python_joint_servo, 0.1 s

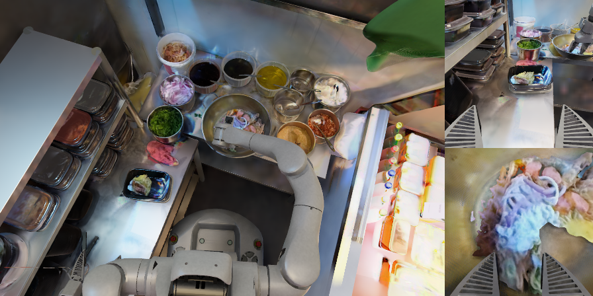R joints 36 -14 -122 -75 160 -6 -53, 589 -41 45, 30 -5 -95, -17 -98 0, 65. L joints 170 -13 -36 -135 -40 -34 -44, 39 386 278, 82 -7 -57, -9 -100 0, 119. Camera 53 -45 1407, 34 2 -94, 5 -100 0
right.servo_j([0.636, -0.242, -2.133, -1.309, 2.786, -0.109, -0.920])
right.gripper.move(0.065)
left.servo_j([2.970, -0.228, -0.631, -2.350, -0.702, -0.588, -0.775])
left.gripper.move(0.119)

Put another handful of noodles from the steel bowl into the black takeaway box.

right.servo_j([0.621, -0.234, -2.139, -1.290, 2.778, -0.105, -0.910])
right.gripper.move(0.066)
